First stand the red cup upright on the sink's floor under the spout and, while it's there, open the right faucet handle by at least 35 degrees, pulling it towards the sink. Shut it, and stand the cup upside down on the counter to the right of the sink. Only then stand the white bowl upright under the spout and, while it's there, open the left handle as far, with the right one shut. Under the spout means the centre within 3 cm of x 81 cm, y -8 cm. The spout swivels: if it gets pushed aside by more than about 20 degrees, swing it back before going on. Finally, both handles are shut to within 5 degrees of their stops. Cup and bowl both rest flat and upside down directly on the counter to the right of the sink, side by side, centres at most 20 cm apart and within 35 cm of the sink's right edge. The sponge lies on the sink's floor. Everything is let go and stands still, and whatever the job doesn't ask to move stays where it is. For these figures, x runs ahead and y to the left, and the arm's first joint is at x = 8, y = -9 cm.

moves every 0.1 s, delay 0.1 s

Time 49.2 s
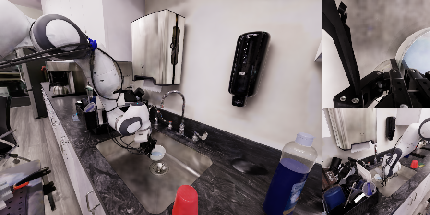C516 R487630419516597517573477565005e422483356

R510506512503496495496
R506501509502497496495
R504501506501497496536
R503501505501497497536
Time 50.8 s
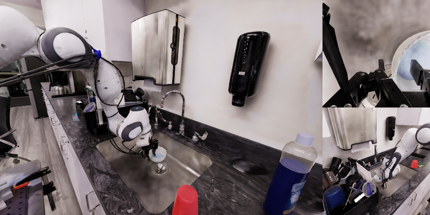C516 R489633423520596520569472566040e423488357

R489445490
R484421498504498496500
R479406506507496493500
R475403518511494490500
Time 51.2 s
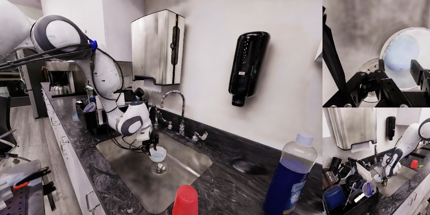C516 R491621425524594523568467566040e421481355

R472408526513493488500
R478418536515491487509
R486427544515490487509
R501441553515488489524
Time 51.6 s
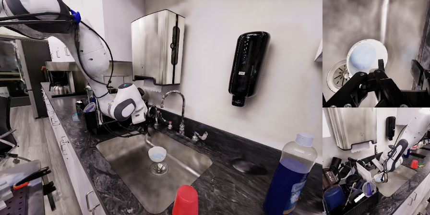C516 R488593437534585540556448564045e414467351

R514452560514487490516
R523465558511487491526
R530475555510489492516
R527487544507491493513
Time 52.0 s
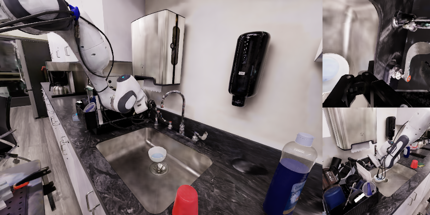C516 R490577453536575555543434561071e415466348

R521495537506493495500
R513500525504495497500
R507502516502496498500
R504502510501497498500
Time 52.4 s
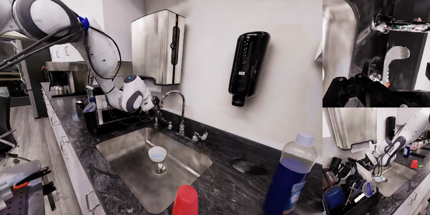C516 R495574462536570561537429560080e421472348

R502501507
R501500505
R500500505
R500501504
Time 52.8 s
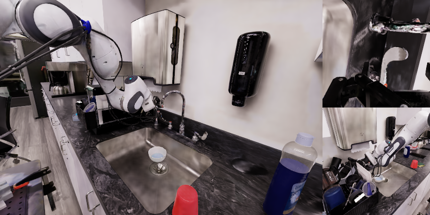C516 R496574463536570562536428560080e422473348

R501501502
hold
hold
hold
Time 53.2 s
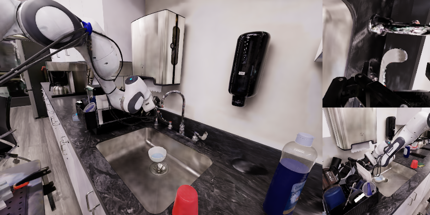C516 R496574464536569562534428560080e422474349

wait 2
R504508507
R508517515
R513525522
R515531528
